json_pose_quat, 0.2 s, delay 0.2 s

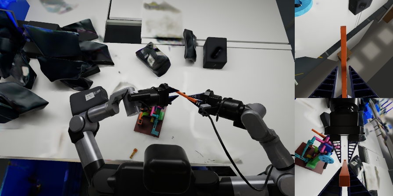R 399 -158 476, 38 80 -46, 76 1 64, 11. L 446 -109 419, 39 -79 -47, 77 0 64, 25. Camera 55 48 1298, 38 0 -93, 4 -100 2
{"right": {"position": [0.399, -0.158, 0.476], "rotation": [0.080, -0.484, -0.706, -0.512], "gripper": 0.011}, "left": {"position": [0.446, -0.109, 0.419], "rotation": [0.509, 0.702, 0.492, -0.077], "gripper": 0.025}}

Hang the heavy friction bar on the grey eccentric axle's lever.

{"right": {"position": [0.400, -0.158, 0.476], "gripper": 0.000}, "left": {"position": [0.451, -0.120, 0.414], "rotation": [0.510, 0.701, 0.492, -0.076], "gripper": 0.023}}
